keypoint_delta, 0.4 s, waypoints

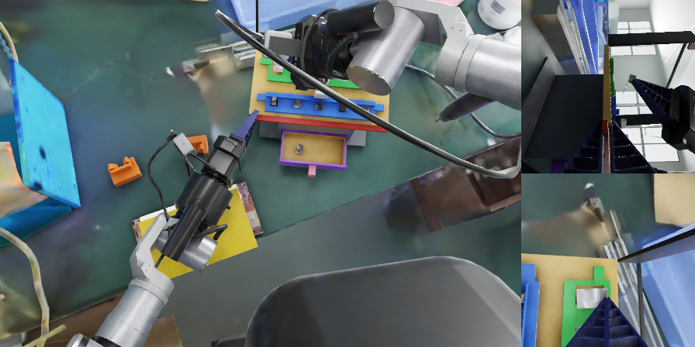R 41 761 419, -53 77 36, 9 -37 92, 1. L -12 813 318, 44 0 90, 0 -100 0, 8. Camera 919, 0 97 24, 100 0 0

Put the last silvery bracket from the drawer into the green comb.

R499506505498499503497502495 L500500500500508500500492500
